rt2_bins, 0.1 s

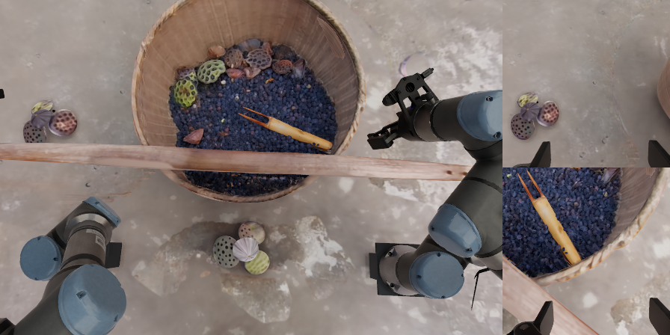R 349 -356 546, 28 17 -94, 61 -79 4, 87. L 379 589 620, 48 0 -88, -1 -100 0, 87. Camera 61 -68 1307, 23 4 -97, 4 -100 -3

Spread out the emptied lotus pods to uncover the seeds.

0 112 145 122 126 131 145 0 128 128 128 128 128 128 1
